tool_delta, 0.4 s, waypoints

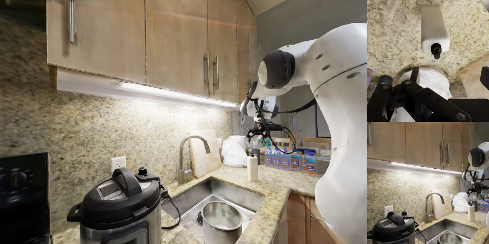R 498 142 891, -1 90 44, -100 -1 1, 79. Camera 588, 0 -1 100, 100 2 0

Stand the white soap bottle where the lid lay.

R509499502502501500500
